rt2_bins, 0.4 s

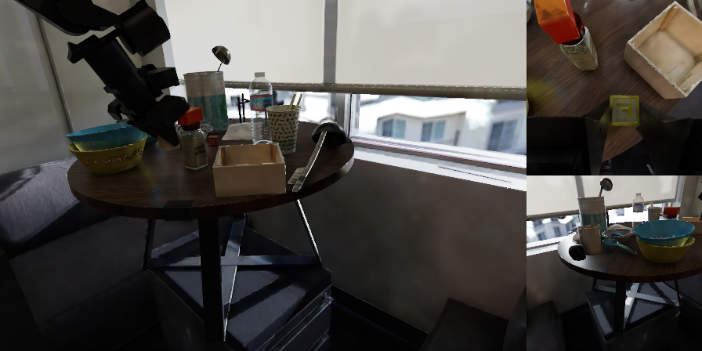R 351 -113 104, 48 -4 -88, -9 -100 0, 24. Camera -6 -608 253, 74 56 -38, 59 -81 -5

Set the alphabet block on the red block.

0 166 154 175 128 128 171 255
